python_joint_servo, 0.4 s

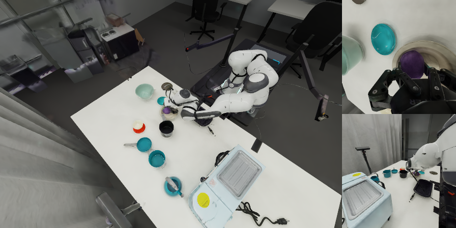R joints 46 79 -64 -118 84 143 -70, 518 -299 29, 5 -43 -90, -10 90 -43, 58. Camera 970 154 990, -39 -36 -85, -67 74 -1
arm.servo_j([0.801, 1.378, -1.124, -2.056, 1.462, 2.488, -1.227])
arm.gripper.move(0.058)

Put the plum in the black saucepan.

arm.servo_j([0.861, 1.295, -1.261, -2.100, 1.338, 2.375, -1.201])
arm.gripper.move(0.017)
